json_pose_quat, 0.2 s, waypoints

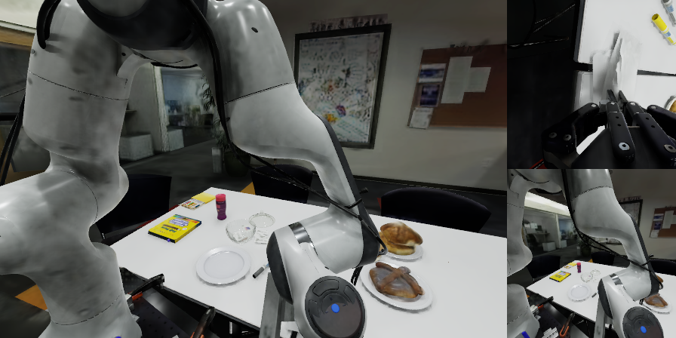R 306 -320 49, 56 25 -79, 76 23 61, 9. Camera -104 -444 552, 79 54 -29, 56 -83 -1
{"arm": {"position": [0.306, -0.320, 0.049], "rotation": [0.165, 0.553, 0.768, 0.279], "gripper": 0.009}}

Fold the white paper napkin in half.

{"arm": {"position": [0.308, -0.322, 0.049], "rotation": [0.170, 0.550, 0.767, 0.282], "gripper": 0.000}}
